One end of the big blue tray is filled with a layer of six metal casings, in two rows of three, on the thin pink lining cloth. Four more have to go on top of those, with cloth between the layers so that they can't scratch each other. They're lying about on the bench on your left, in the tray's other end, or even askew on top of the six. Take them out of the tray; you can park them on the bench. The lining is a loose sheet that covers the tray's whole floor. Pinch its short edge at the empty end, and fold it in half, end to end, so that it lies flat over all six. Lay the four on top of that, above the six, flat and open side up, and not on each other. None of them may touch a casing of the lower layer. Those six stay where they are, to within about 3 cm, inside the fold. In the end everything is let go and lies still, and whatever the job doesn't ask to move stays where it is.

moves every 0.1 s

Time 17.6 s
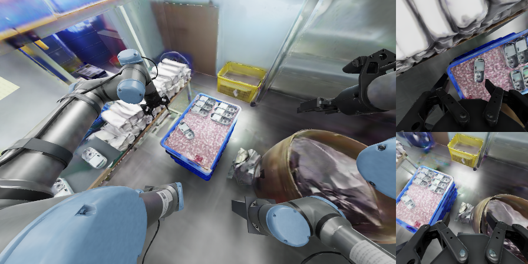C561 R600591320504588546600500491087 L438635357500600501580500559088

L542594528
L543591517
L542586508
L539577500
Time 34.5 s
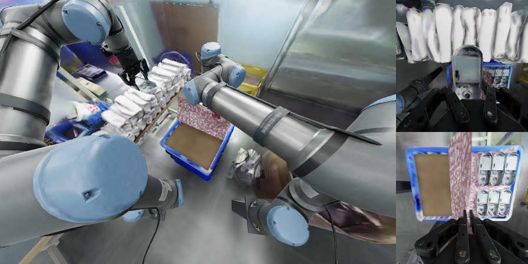C561 R511635370500600500549500587009 L423594371500600500549500587067

R513496522499500501491
R508507513498500502491
R508506514497500502491
R508506513
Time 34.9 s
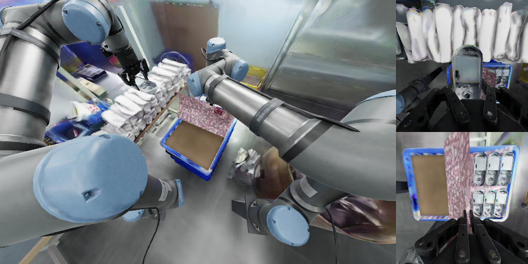C561 R514636375499600498549503587009 L423594371500600500549500587067

R508505513498500501491
R508506513498500501491
R508506513498500502491
R506504509
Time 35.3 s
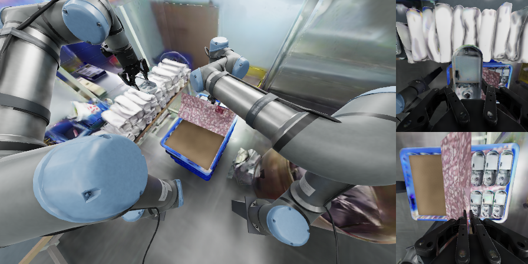C561 R517638380497600495548505587009 L423594371500600500549500587067

R506504509499500501491
R506505511498500501491
R508507513
R508507513498500501491
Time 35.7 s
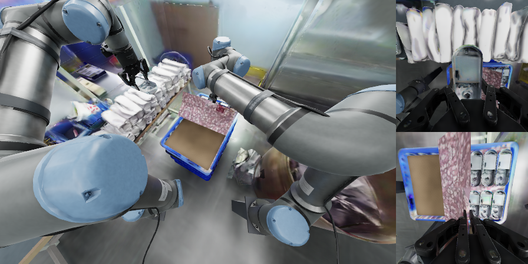C561 R519640384496600494548508587009 L423594371500600500549500587067

R508507513498500501491
R508507513497500502491
R508507513497501502491
R508506513
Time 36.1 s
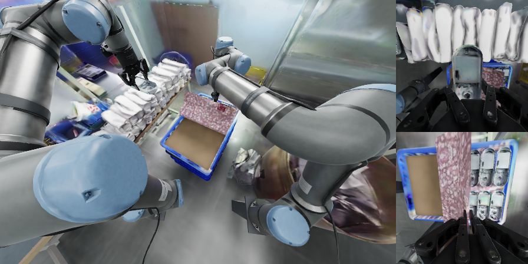C561 R522642389494599490548511587009 L423594371500600500549500587067

R505504509
R505505508499500501491
R506507509498500501491
R508509513497500501491
